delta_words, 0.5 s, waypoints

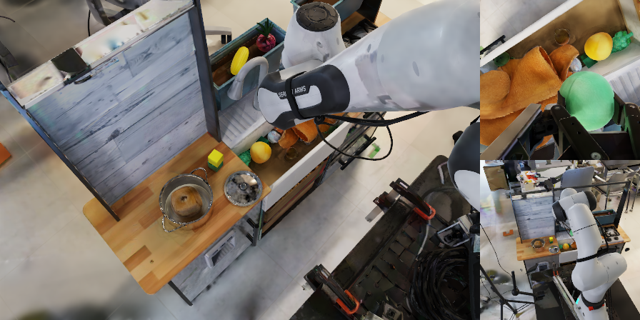R 118 798 546, -2 99 16, -98 1 -20, 51. Camera 944, 0 89 45, 100 0 0

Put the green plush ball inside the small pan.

R right 115 down 1 away 168 tipaway 6 ccw 2 tipleft 2 close 40
